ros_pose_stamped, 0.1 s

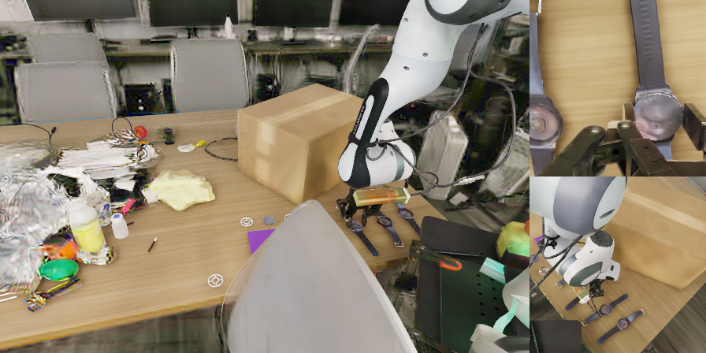R 371 -279 22, -1 0 -100, 82 57 -1, 41. Camera 309 544 700, 35 -76 -55, -90 -43 3
pose: {position: {x: 0.3707, y: -0.2794, z: 0.0225}, orientation: {x: -0.462, y: -0.887, z: 0.002, w: 0.003}}
gripper: {position: 0.0409}

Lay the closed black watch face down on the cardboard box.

pose: {position: {x: 0.3707, y: -0.2794, z: 0.0102}, orientation: {x: -0.465, y: -0.885, z: 0.000, w: 0.003}}
gripper: {position: 0.0009}
